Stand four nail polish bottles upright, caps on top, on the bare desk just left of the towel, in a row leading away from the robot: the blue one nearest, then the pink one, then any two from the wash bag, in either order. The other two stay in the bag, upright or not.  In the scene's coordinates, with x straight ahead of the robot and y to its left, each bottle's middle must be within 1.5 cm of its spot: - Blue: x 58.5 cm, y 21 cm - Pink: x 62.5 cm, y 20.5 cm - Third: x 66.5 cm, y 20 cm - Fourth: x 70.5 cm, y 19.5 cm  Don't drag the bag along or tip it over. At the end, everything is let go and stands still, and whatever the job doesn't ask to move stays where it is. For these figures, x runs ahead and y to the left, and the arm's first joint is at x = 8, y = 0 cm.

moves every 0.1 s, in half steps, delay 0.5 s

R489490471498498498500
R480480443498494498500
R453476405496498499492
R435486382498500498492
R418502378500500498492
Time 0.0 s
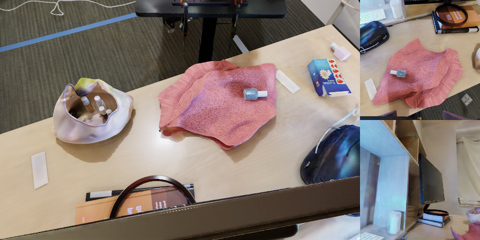C562 R531593388500560420400498498073

R410508380500500498500
R401514387498498498491
R396518392498498498500
R389530402496498499492
R385540409498498498500
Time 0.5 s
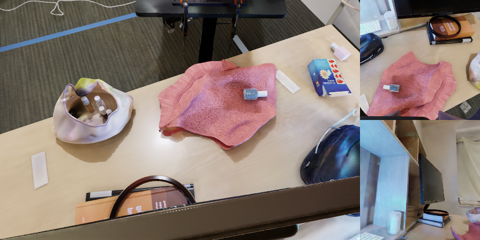C562 R520587371498557418400499501064

R381554421498498498493
R375558426498498498500
R374568439498498500492
R371572445498498500500
R369580458498500500493
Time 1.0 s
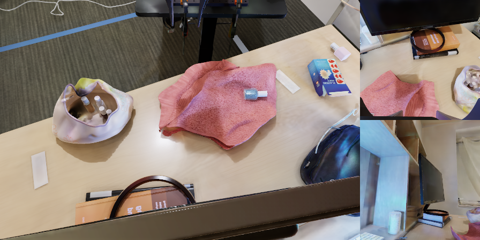C562 R497588350494553416400499506048

R368584464498500498500
R370590478498500498494
R372594488498500498500
R390592499500500498495
R407586502500500498500
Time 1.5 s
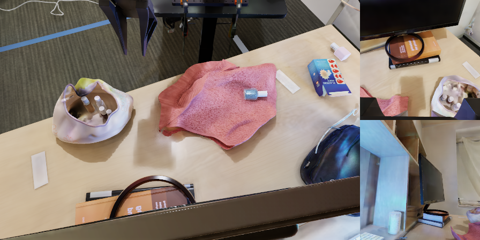C562 R469597337490550414401498511038

R434572503
R454560502502498498500
R477546498
R493540497
R502538498505496495500
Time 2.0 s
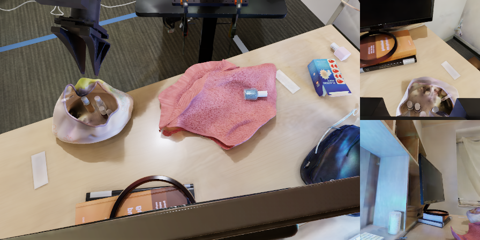C562 R442610336485547413401498516030

R504542499505496495500
R504546501507496495500
R505552503507496493500
R505548503507498493500
R503544504507498493500
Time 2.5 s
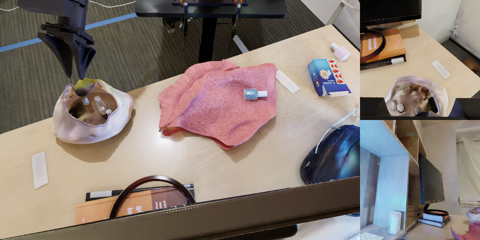C562 R436612336483545412402497517029

R500526502
R498508502
R498492502
R498482502
R498484502
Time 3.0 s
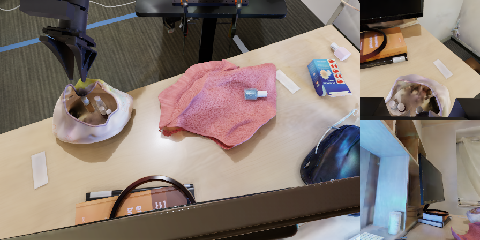C562 R437617336486547413401498516029

R498482502
R500484502
R500484500
R500484500
R500484500
R500488500
R500492500
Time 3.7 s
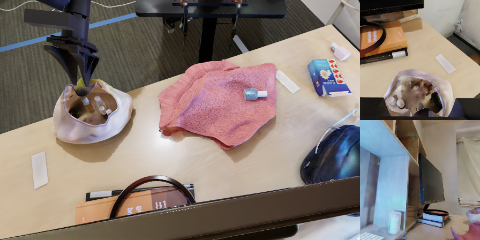C562 R436620336487548414401500515029

R500494500
R502494500
R500496500
hold
hold
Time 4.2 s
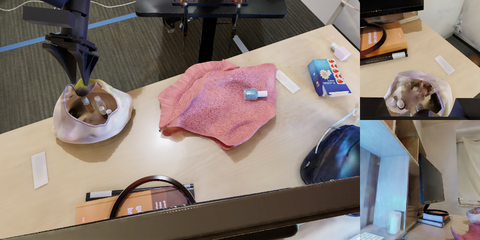C562 R436619336486548413401499515029

R497516482496502503500
R494538465495502505500
R495562462498502502500
R496592468504502497500
R502608477511502492500
R506610487514502489500
R505584493511502492500
R504556497509504494500
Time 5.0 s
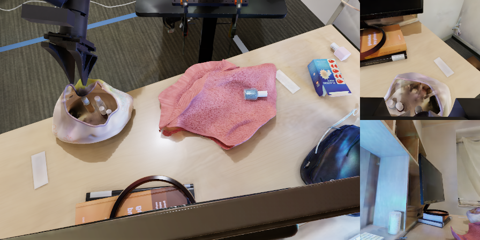C562 R435617335485545412401497515029

R504546497507504495500
R504546497507504495500
R504546497507504495500
R504546497507504495500
R504546497507504495500
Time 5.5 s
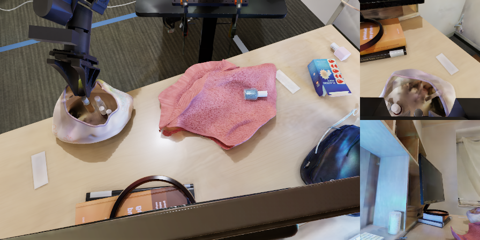C562 R435627333487547413401499514029

R502542500508502497500
R502538502506502497500
R501534506507502495500
R502532510507502495500
R502532512507502495500
R502532512507502495500
R504530511509502494500
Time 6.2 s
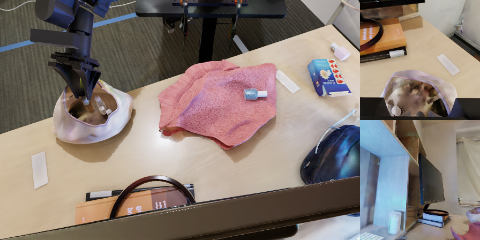C562 R436628331487547413401499515029

R507528515509500494500
R507528515511500494500
R513564526518502487500
R523598537527500479500
R528624542532500476500
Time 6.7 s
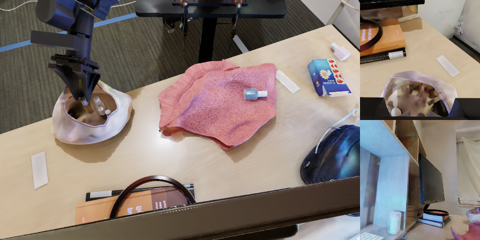C562 R435629330486546412401498515029

R535648549538500471500
R535646547538500471500
R533644547536500471500
R535642547536500471500
R535640547536500473500
R535640547536500473480
R533640549536500471480
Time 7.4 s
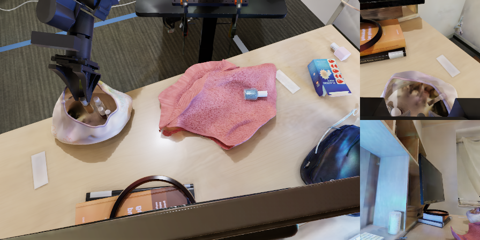C562 R435629330486546412401498515029

R535638551538500471490
R538636552538500471500
R539638550538500471500
R538636552538500471500
R538636552538500471505
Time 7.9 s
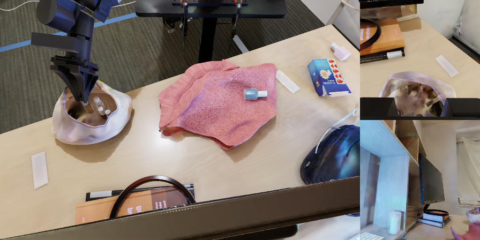C562 R435630330486545412401498515012

R538636552538500471500
R538636552538500471500
R538636552538500471500
R538636552538500471500
R538636552538500471500
R538636552538500471500
R538636552538500471500
R521564527519500482500
R504490501499500496500
R502472498494500499500
R499456496492500501500
R495456495490502502500
R492454491489502504500
R506458479489500504500
R522460464487496504500
R517460469487496506500
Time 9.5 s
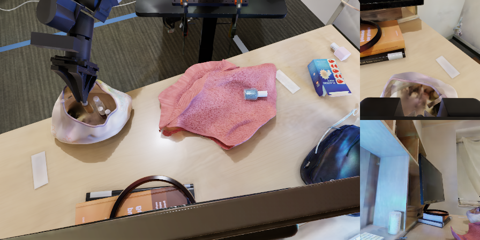C562 R435629329485545412401498516012

R517460471489496506500
R514460477489496506500
R505458483489496506500
R502452486487496504500
R501448484485496505500
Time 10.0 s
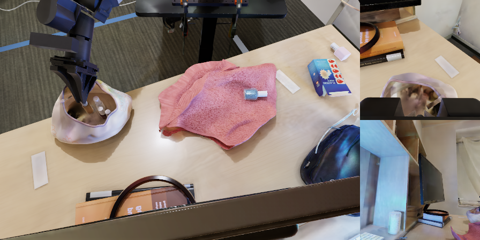C562 R435629328484544412402500518012

R501420482479496506500
R500394478471496507500
R501362482467496508500
R502332486461494511500
R504306499462494513500
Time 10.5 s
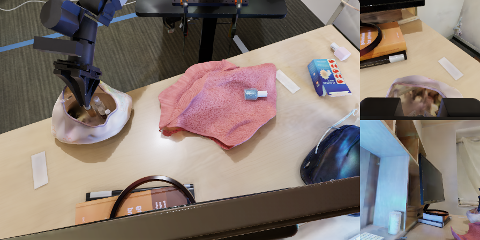C562 R437630327485544412402500517012

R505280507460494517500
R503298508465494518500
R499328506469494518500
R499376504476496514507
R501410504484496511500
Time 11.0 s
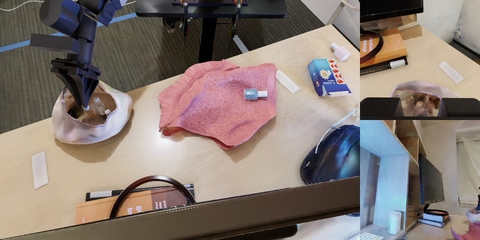C562 R438626325485539409402504518012

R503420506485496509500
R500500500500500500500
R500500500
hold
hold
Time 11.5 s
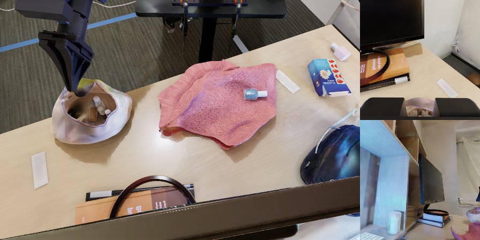C562 R437610325483530406402501518006

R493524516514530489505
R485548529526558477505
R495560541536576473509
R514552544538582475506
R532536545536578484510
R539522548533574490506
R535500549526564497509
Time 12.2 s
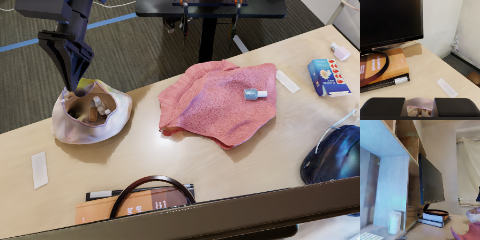C562 R436612327476534409404504527010

R527486552521558502500
R520470543513544506506
R516462534507532507500
R507466527505522505500
R502474522503514504500
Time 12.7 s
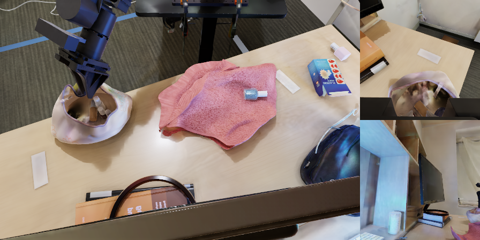C562 R443624331448557436423503564022

R501480518503508504500
R500478512501506504500
R502476510
R501472506
R501474506
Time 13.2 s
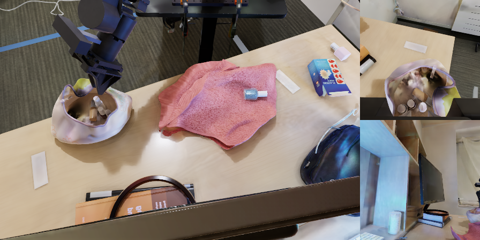C562 R447623335437559450436497577026

R501480504
R502488502
hold
R504512499
R504514499
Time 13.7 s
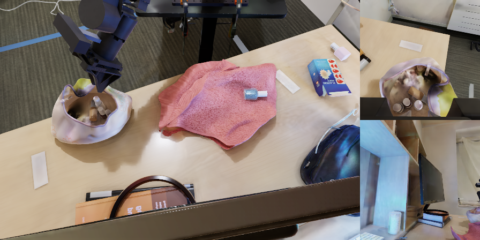C562 R446621336435559452438496579026

R504512497
R504512497
R502508498
R500508498
R498508498
R498508498
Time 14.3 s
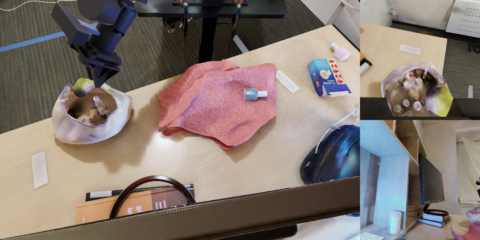C562 R447619337434558452439496579026

R498506498
R498506498
R498506498
R498506498
R498506498
R498506498
R500508498
R500508500
R500506500
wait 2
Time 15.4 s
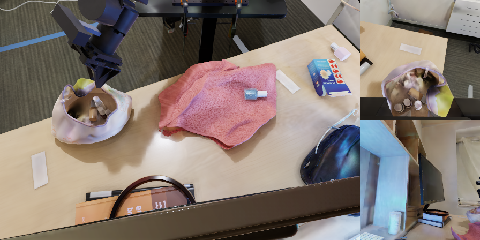C562 R447618337434558451438496579026

R489526486498498500500
R479550471496498503500
R477572472498498500500
R482582479504498497500
R488562492504498497500
R491542497504498497500
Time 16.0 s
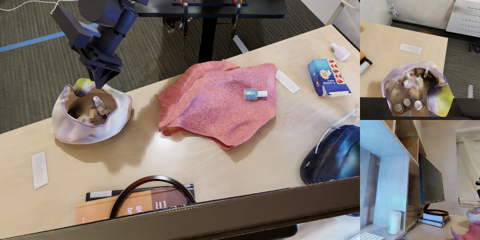C562 R447619336434558452438496579026

R497542507507500495500
R497538509507500495500
R498536511507500495500
R500534514509500494500
R500536514509500494500
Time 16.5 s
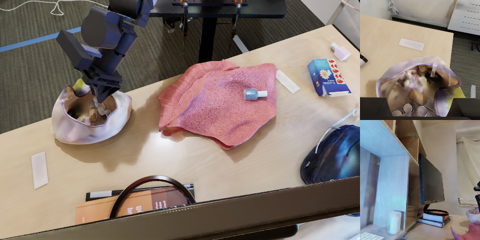C562 R445630332435558451438496578026

R500536514509500494500
R500534514509500494500
R500534512509500494500
R500534512507500495500
R509566527519500491500
R515600542530500485500
R522622555537500481500
R527646562543500476500
R527644562543500476500
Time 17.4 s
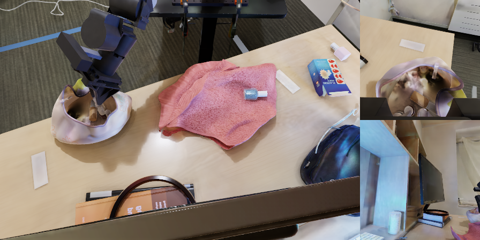C562 R444631332435558451438496578026

R527640562543500478500
R527638562543500478500
R527638562543500478500
R527638562543500478482
R527638562541502479482
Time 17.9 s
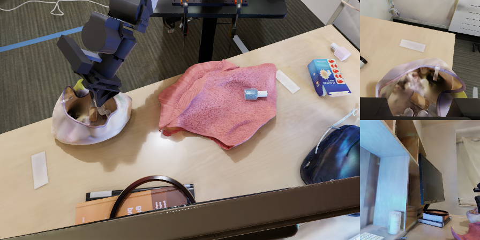C562 R444632331434557451438496578026

R531636560541500477491
R537634559540500475500
R537632559540500475500
R535632559541500477500
R535632559541500477500
R535632559540500475500
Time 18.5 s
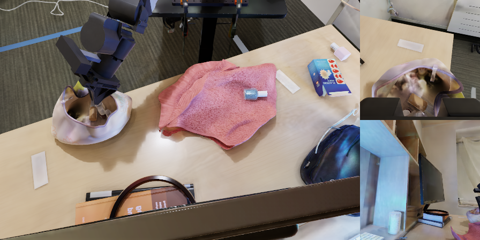C562 R443633331433556451438495579012

R535632559540500475500
R535632559541500477500
R535632559539500477500
R535632559539500477500
R537632559540500475500
R537630559540500475500
R537630559540500475500
R537632561540500475500
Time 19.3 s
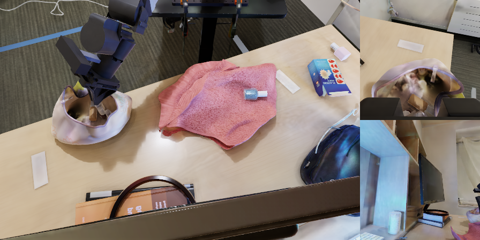C562 R443633331433556451438495579012

R537630561540500475500
R518556531521500490500
R499480504501500504500
R498464502499500506500
R498446500495500509500
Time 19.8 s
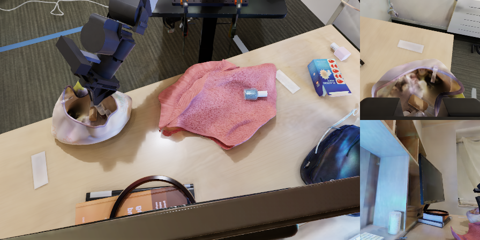C562 R442633331433556451438495579012

R498450502497500507500
R498454502497500507500
R500452500495500507500
R501450496495500507500
R502452498495500507500
R501450496495500507500
R497448494493500509500
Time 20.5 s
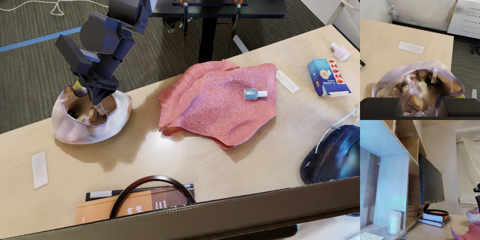C562 R442632331433556451438495578012

R495446493494500511500
R492422491489500516500
R488398488485500521500
R490368492482502525500
R495336493477502528500
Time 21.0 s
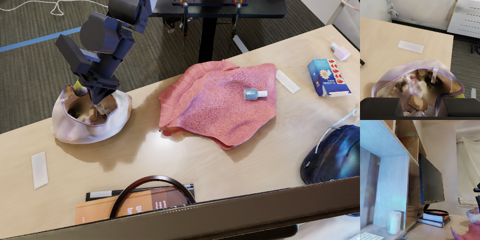C562 R443632332433556451438495578012

R503306495473502529500
R507280495467502530500
R504292489466502528500
R506324489470500526500
R506362487475500521500
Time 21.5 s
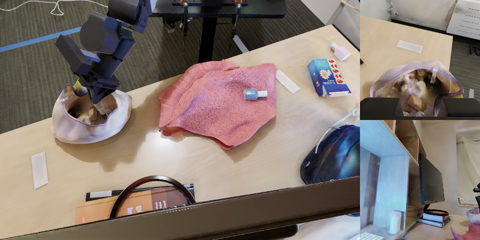C562 R442632332433556452438492578012

R504386489479500518500
R504394489480500516500
R504394489480502516500
R504396489480500516500
R503400491480500514500
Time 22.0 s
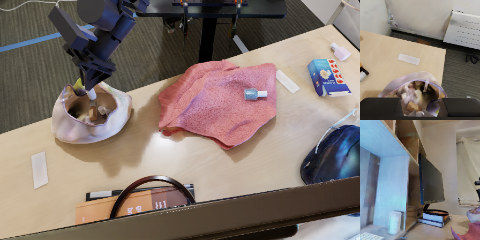C562 R442617333429549449438492578012

R499416494484500511500
R494450499489502506500
R494496499
R496534503506500497500
R500546502509500494500
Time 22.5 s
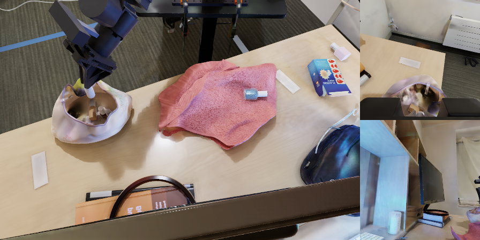C562 R443611332427544447438492578012

R501546504509500494500
R502528502507500495500
R500526502505500495500
R502522500
R502522498
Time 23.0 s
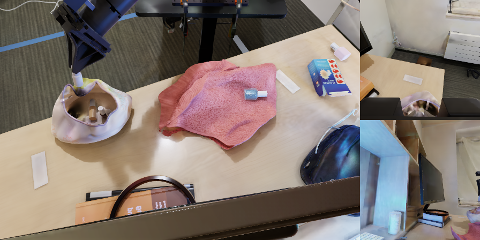C562 R443601331425536444439496579012

R502522498
R500516498
R500508498
hold
R501492496
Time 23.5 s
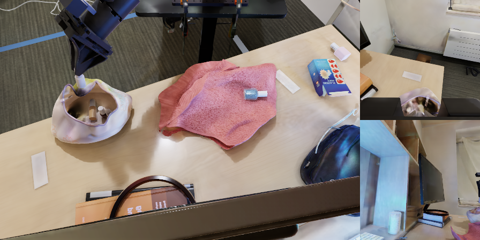C562 R443602332425538445439495579012

R501490496
R502492498
hold
hold
hold
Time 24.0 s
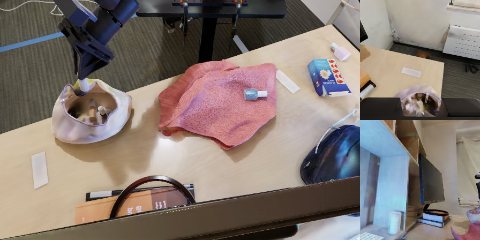C562 R443605332426540446439494579012

R533502482500492500500
R564500462500486502500
R610494442500478502500
R651478421496470503500
R676478416496464503500
R679478420496460503500
R673486435498458500500
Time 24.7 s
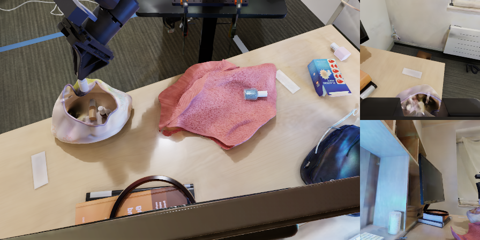C562 R444607331427541446438494578012

R665494445500456500500
R663506457504452501500
R662512465506450501500
R667518477509446503500
R674508484506444501500
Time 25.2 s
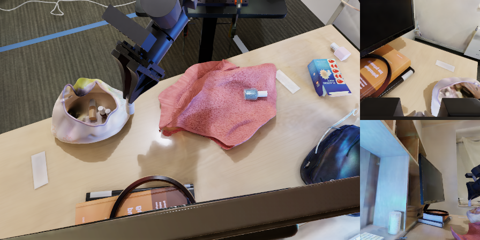C562 R480607314443542429421495561012

R679506493506442501500
R681494499504442501500
R678488507502442500500
R675490516502442500500
R671498527502444500500
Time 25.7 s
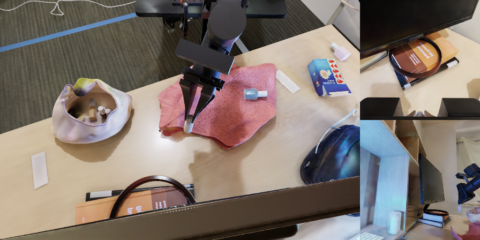C562 R512616308468549419406494534012

R670494531498446500500
R659490529494452499500
R648482521487458498500
R616488512486468498500
R588504505486478498500
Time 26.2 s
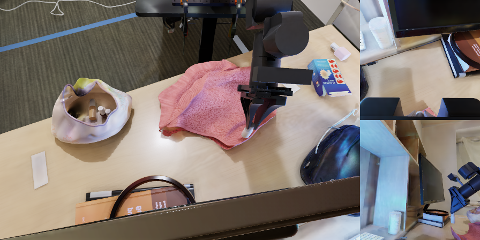C562 R548624309500556417400495497012

R557526498488488500500
R535542494492492501500
R516540489492496501500
R510542486492498501500
R501548492496498503500
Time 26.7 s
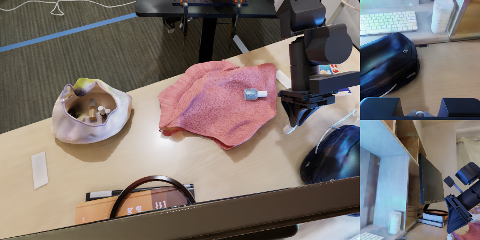C562 R577634316522559422404497471012

R493552495501500504500
R491538497
R495524497
R498518498
R498518498
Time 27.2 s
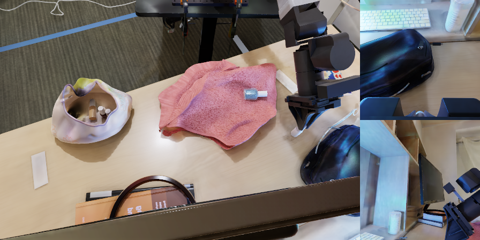C562 R581640316524557421405498469012

R496518499
R496518499
R496516499
R496516501
R496516503
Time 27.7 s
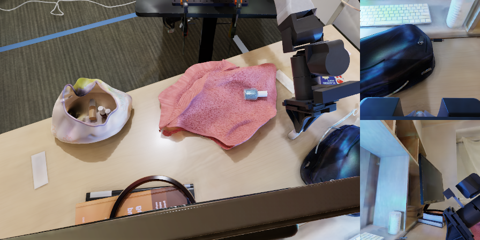C562 R581643316524557422405498469012

R497516507
R497516507
R497516507
R497516509
R497516509
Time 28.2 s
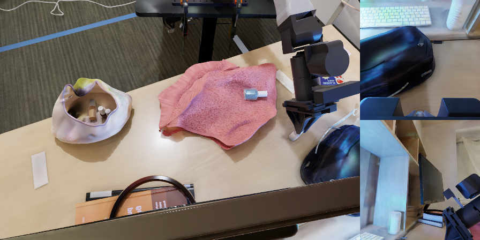C562 R582643315524556421405497469012

R497516509
R497514507
R497514509
R497514507
R497514507
R497514507
R497514507
R497514507
R499514506
R499512506504500501516
R499512506504500501516
R499510506504500501512
R503474493494500499500
R508432474483500495500
R507432472481500495500
R507432472481500495500
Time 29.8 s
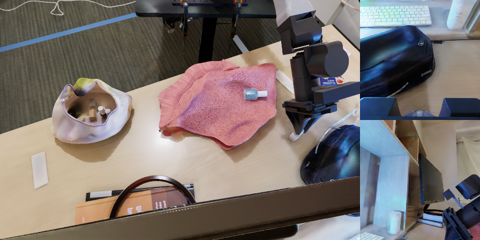C562 R581648317523560423405496468031

R502410489485500497500
R497390505489500498500
R490358512487502496500
R486328513485502495500
R454314484476510492500
R421316457470520491500
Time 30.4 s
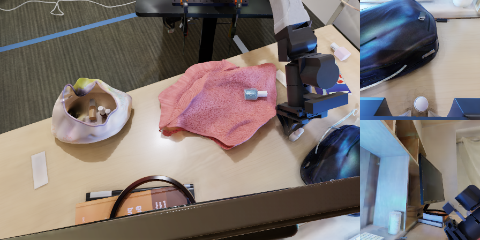C562 R580653320522565427405497468027

R372340439472530493500
R336360431473538495500
R318366432473542495500
R319370440473542497500
R327372451473542497496
